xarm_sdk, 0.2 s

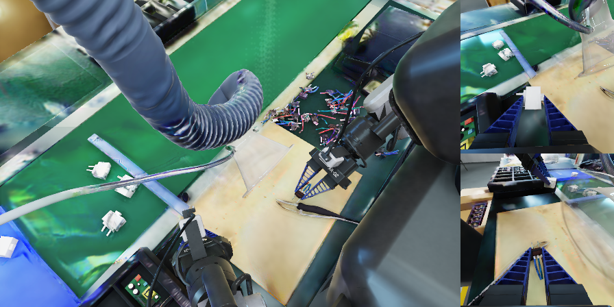R 219 -108 63, 19 84 -50, 98 -22 0, 24. L 332 150 96, 69 -38 -62, -48 -88 0, 43. Camera 117 275 844, 34 -39 -86, -75 -66 0
right.set_servo_cartesian([219.0, -108.4, 63.1, 179.7, -59.7, 77.6])
right.set_gripper_position(197)
left.set_servo_cartesian([331.7, 149.9, 96.5, -179.9, -51.6, -28.7])
left.set_gripper_position(357)

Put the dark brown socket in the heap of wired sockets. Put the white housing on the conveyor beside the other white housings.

right.set_servo_cartesian([222.5, -143.6, 63.8, 179.6, -59.8, 73.8])
right.set_gripper_position(0)
left.set_servo_cartesian([354.0, 174.2, 104.1, -180.0, -51.7, -24.5])
left.set_gripper_position(0)
